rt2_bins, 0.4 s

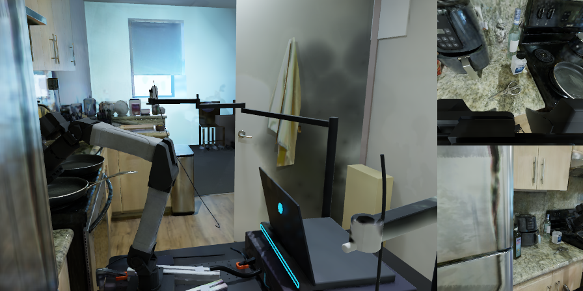R 52 317 237, 11 77 -63, 99 -5 11, 68. Camera -886 -157 578, 97 -6 -22, -6 -100 0

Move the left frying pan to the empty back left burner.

0 208 97 129 135 79 135 21
